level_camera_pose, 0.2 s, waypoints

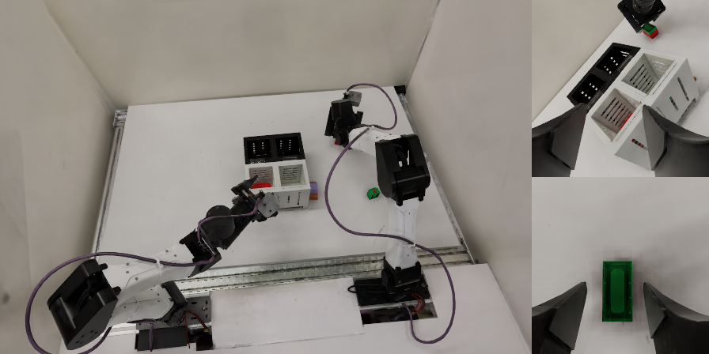R 253 914 770, 20 59 78, 97 0 -25, 59. L -25 749 437, 61 2 79, 68 51 -53, 62. Camera 966, -2 85 53, 100 2 0
R563729442520559578597500475059 L494687359561502579568551447062

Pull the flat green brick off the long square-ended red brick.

R563730442520559578597499475060 L494687359561502579568551447063
